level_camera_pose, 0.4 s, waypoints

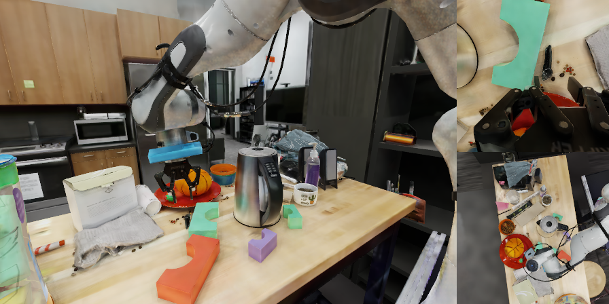R -148 293 572, 12 99 -9, -97 10 -22, 47. Camera 370, -1 25 97, 100 2 0
R463573393512599491403510478047

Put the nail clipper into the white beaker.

R464589392509599491403507478038
